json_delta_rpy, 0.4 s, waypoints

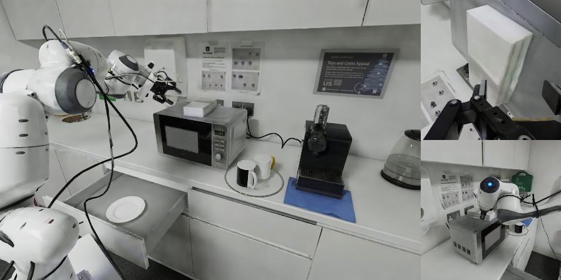R 704 300 335, 70 -40 -60, -33 56 -76, 69. Camera 38 -539 580, 67 61 -42, 67 -74 -1

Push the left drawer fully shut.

{"arm": {"position": {"x": -68.5, "y": -4.1, "z": -10.3}, "rotation": {"roll": -6.8, "pitch": 2.0, "yaw": 1.9}, "grip": 0.58}}
